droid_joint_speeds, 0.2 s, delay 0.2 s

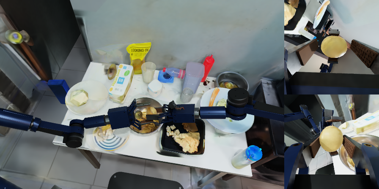R joints -9 43 -99 4 -24 109, 388 23 253, 0 95 -31, 86 -16 -49, 49. L joints 41 45 -106 -65 -43 -117, 395 20 251, 28 -95 12, 52 26 81, 74. Camera 17 -1 931, 56 9 -82, 16 -99 0

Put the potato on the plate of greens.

[0.00, 0.00, 0.00, 0.00, 0.00, 0.00, 0.42, 0.53, -0.70, -0.23, 0.67, -0.49, -0.34, 0.00]
